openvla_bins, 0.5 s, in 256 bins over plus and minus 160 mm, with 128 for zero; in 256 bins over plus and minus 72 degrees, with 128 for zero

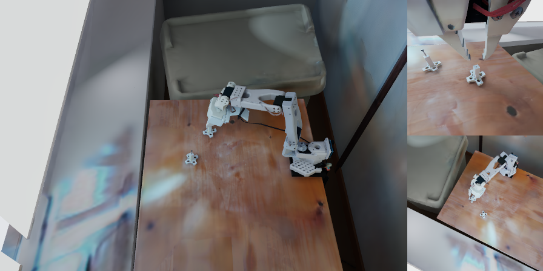R 17 -45 1079, -31 44 84, 18 -84 51, 21. Camera 915, 0 -58 -82

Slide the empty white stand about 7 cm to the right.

127 127 127 128 128 127 50
